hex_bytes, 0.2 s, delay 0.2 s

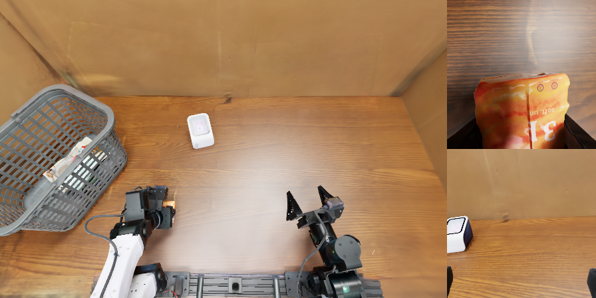R 239 670 209, -23 4 97, 96 17 22, 101. L -207 820 187, 15 89 42, 99 -13 -8, 50. Camera 858, -1 88 47, 100 1 0

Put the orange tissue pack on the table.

8008008008008008000148068087FD7F67FD7FD8C1
